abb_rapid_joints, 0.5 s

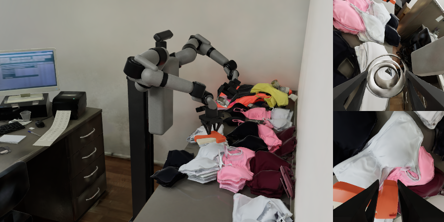R joints -58 87 -64 -129 -16 -16 -64, 381 -215 198, 5 12 -99, 66 75 12, 34. L joints -27 100 -33 -133 63 20 -69, 344 163 236, -21 -83 -52, -86 -10 51, 70. Torso joints 699. Base. Camera 745 -1674 849, -36 87 -34, 93 38 0
T_ROB_R: MoveAbsJ [-58.3,87.3,-63.6,-129.1,-16.4,-15.9,-63.7], vmax, fine, tool0;
T_ROB_R: g_MoveTo 34.0;
T_ROB_L: MoveAbsJ [-27.1,100.0,-33.0,-132.6,62.6,19.6,-68.5], vmax, fine, tool0;
T_ROB_L: g_MoveTo 70.3;
Set_torso [699.0];
Set_base [0.0,0.0,0.0];

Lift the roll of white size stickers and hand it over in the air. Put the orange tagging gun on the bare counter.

T_ROB_R: MoveAbsJ [-56.1,97.6,-62.8,-114.7,-13.0,-25.3,-58.7], vmax, fine, tool0;
T_ROB_R: g_MoveTo 12.0;
T_ROB_L: MoveAbsJ [-28.1,79.3,-36.0,-130.3,77.0,32.4,-59.3], vmax, fine, tool0;
T_ROB_L: g_MoveTo 59.2;
